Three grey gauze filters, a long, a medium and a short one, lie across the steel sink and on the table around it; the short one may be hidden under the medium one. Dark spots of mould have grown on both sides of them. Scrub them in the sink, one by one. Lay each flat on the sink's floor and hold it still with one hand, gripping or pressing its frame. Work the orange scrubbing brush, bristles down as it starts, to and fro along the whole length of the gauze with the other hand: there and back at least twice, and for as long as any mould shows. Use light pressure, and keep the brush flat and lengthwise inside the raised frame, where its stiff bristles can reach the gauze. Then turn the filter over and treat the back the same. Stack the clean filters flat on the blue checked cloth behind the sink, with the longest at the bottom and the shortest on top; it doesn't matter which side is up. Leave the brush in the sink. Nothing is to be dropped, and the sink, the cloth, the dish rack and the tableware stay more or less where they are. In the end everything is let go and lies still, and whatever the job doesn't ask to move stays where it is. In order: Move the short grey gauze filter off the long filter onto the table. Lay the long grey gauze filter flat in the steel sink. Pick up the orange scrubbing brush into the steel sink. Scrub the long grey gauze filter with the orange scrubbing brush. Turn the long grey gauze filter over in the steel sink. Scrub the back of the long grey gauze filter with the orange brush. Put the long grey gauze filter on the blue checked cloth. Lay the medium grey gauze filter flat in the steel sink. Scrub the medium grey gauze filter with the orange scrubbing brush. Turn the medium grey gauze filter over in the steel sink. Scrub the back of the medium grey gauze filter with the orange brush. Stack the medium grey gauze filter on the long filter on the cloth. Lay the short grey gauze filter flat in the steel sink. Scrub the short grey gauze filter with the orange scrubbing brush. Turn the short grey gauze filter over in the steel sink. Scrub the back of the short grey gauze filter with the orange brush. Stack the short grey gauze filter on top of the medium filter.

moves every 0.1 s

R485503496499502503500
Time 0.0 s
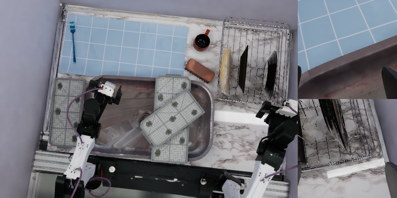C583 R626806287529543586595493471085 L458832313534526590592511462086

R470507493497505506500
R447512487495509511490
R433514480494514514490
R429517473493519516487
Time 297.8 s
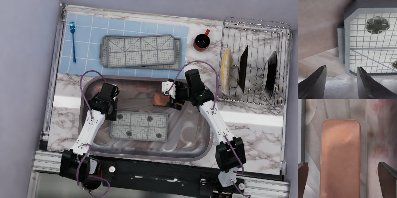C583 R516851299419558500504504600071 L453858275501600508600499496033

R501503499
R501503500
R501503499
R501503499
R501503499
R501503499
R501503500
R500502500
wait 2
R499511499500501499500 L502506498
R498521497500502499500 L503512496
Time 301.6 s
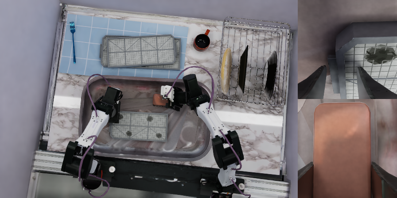C583 R516866298419559502506505600052 L454872274501600507600499494033

R500499500501500500460 L499510498
R500499500501500500460 L499510498
R500499500501500500460 L499510498
L499510498
L499510498
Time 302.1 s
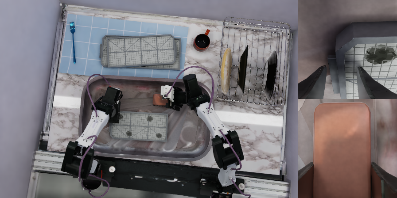C583 R516866298419559502506504600052 L454872274501600507600499494033

R500484499 L499510498
R500468498 L499510498
R499450496 L499509498
R496434496 L499510498
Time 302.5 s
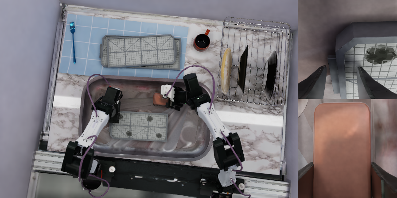C583 R516860298419559503506504600052 L454872274501600507600499494033

R490436487 L499510498
R485448475 L499510498
R475471454495499499490 L499510498
R466487441493499498490 L499510498
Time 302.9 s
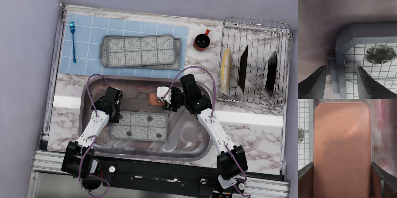C583 R509844292418557503504500600052 L454872274501600507600499494033

R459500432493500498490 L499510498
R455504432495501498490 L499510498
R461507448498503500490 L499510498
R467508463500505501490 L499510498
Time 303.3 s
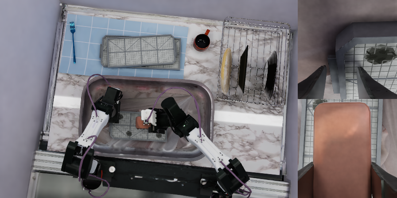C583 R495846267420560495498506600052 L454872274501600507600499494033

R480518483501506502490 L499510498
R487527495501506502490 L499510498
R494532504501505502490 L499510498
R496533507502504502490 L499510498
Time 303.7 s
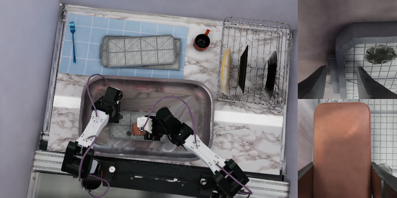C583 R492853262420560497501506600052 L454872274501600507600499494033

R496531509501503501490 L499510498
R497530507 L499510498
R497526506 L499510498501498500467
R498524505 L499510498501498500467
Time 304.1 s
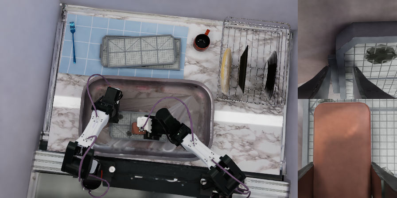C583 R492860263419559499502505600052 L454872274501600508600499495019

R499520504 L497508498501499501477
R500500500500500500490 L500500500500500500500
R500500500
hold
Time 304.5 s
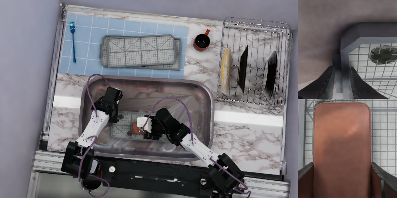C583 R491862264419559499502504600052 L454872274501600508600500495015

L500500500500500500514
R501501501 L500502500500500500485
R502504501500502500490 L500504500500500500484
R503506501 L500506500500500500484
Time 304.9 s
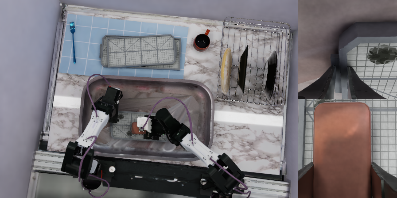C583 R492862264419559499502504600052 L455872274501600508600499495010

R504508502 L499508500500500500487
R503507502 L499509499500500500494
R502504503 L499508499500500500494
R502503504 L499508499500500500494
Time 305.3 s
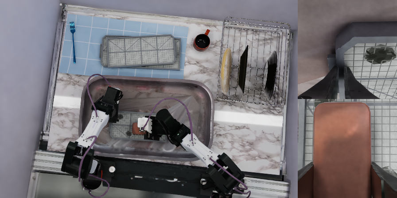C583 R492863263419559499503505600052 L455872274501600508600499495006

R502503504 L499508499
R502503504 L499508499
R501503503 L499508499
R501503502 L499508499
R500503502 L499508499
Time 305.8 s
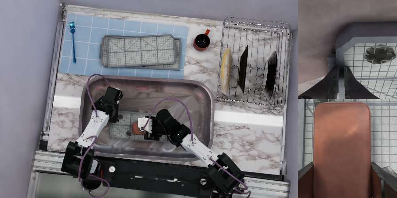C583 R492863263419559500503504600052 L455872274501600508600499495006

R501502502 L499508499
R500502501 L499508499
R501503500 L499508499
R501503499 L499508499
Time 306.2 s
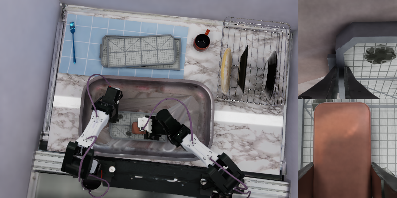C583 R492863264419558501503503600052 L455872274501600508600499495006

R501504499 L499508499
R501503499 L499508499
R501503499 L499508499
R501503499 L499508499
R501503499 L499508499
R501503499 L499508499
R501502499 L499508499
R501502499 L499508499
R501502499 L499508499
R501502499 L499508499
R501502499 L499508499
R501502499 L499508499
L499508499
R497500497 L499508499
R493500494 L499508499
R486500492 L499508499
R480500493 L499508499
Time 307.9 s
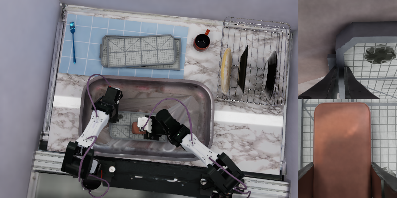C583 R492863264419559501504504600052 L455872274501600508600499495006

R470499491 L499508499
R462499489 L499508499
R457499489 L499508499
R457500491 L499508499
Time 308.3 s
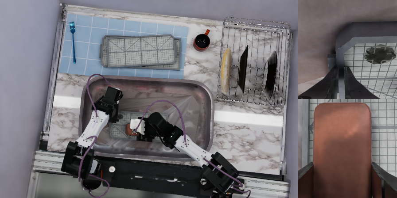C583 R483864262419559502504504600052 L454872274501600508600499494007

R457502494 L499508499
R457502496 L499508499
R461502497 L499508499
R466502497 L499508499
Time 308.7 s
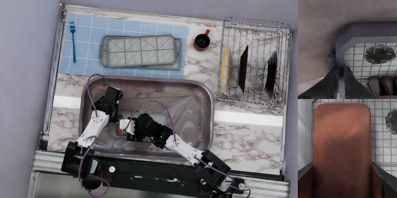C583 R472864262419559501504504600052 L454872274501600508600500494007

R492506495 L499508499
R515508494 L499508499
R520509493 L499508499
R533508491498499497490 L499508499
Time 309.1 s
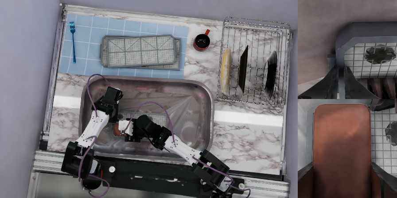C583 R471863261416555503504501600051 L454872274501600508600500494007

R545509490497499495490 L499508499
R543509491497499494490 L499508499
R547507492497499494490 L499508499
R549506492498499494490 L499508499
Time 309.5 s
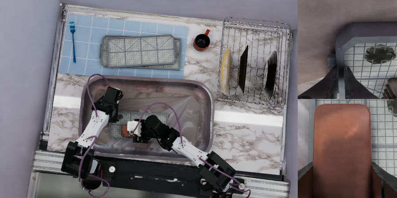C583 R480864260416555502504502600052 L454872274501600508600500494007

R542506492498499494490 L499508499
R546507492497499494490 L499508499
R547508492498499495490 L499508499
R540508491498498495490 L499508499
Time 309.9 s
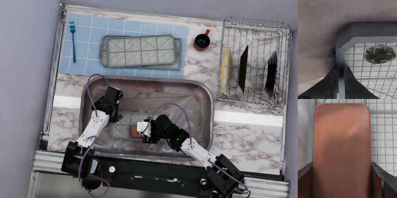C583 R491864260417555502504502600052 L454872274501600508600500494007

R526507493497499495490 L499508499
R508503494497499495490 L499508499
R494503496498499495490 L499508499
R485504497498499495490 L499508499
